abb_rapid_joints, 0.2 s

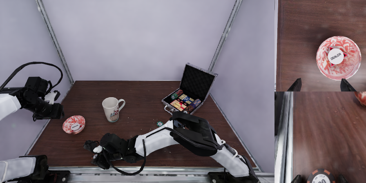R joints 80 139 89 14 0 1, 101 209 13, 14 79 -60, 98 -18 -1, 54. L joints 2 60 49 -55 0 0, 238 409 151, 41 1 -91, 4 -100 0, 57. Camera -178 6 652, 77 1 -63, 1 -100 0
T_ROB_R: MoveAbsJ [80.4,138.5,88.9,13.7,0.3,0.9], vmax, fine, tool0;
T_ROB_R: g_MoveTo 54.1;
T_ROB_L: MoveAbsJ [2.4,60.2,49.1,-54.9,0.0,0.2], vmax, fine, tool0;
T_ROB_L: g_MoveTo 56.7;

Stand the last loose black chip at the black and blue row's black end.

T_ROB_R: MoveAbsJ [80.4,139.0,88.5,14.3,0.5,0.7], vmax, fine, tool0;
T_ROB_R: g_MoveTo 54.4;
T_ROB_L: g_MoveTo 56.4;
